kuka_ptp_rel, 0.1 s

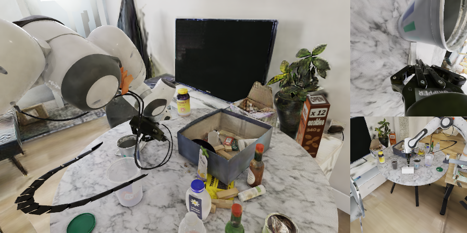R joints -11 59 30 -85 4 131 -22, 620 252 42, -24 45 -86, -37 78 51, 9. Camera 154 -421 604, 65 59 -49, 64 -77 -8

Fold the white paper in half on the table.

PTP_REL {A1 0.11, A2 0.32, A3 -0.12, A4 0.29, A5 0.01, A6 0.03, A7 -0.11}
GRIP(0.2)
